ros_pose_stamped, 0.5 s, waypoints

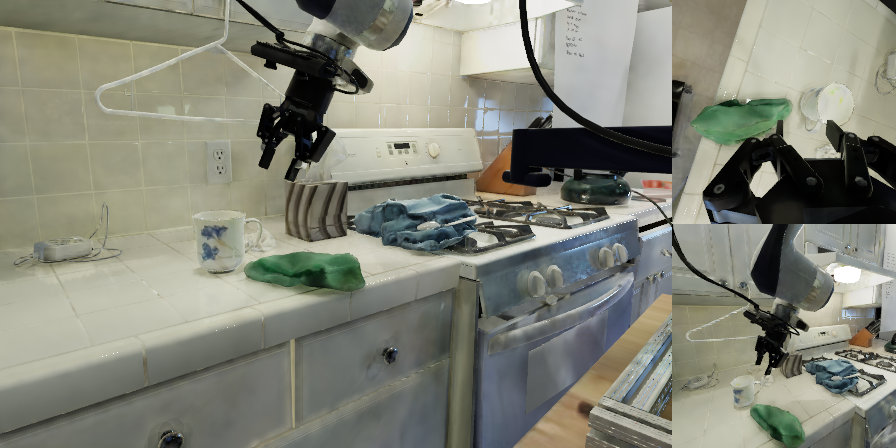R 585 221 184, 22 35 -91, 93 21 30, 57. Camera -28 669 249, 71 -67 -20, -69 -73 0
pose: {position: {x: 0.5851, y: 0.2209, z: 0.1840}, orientation: {x: -0.593, y: -0.778, z: -0.209, w: 0.019}}
gripper: {position: 0.0568}

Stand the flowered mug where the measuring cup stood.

pose: {position: {x: 0.6389, y: 0.2518, z: 0.1533}, orientation: {x: -0.647, y: -0.746, z: -0.156, w: 0.036}}
gripper: {position: 0.0561}
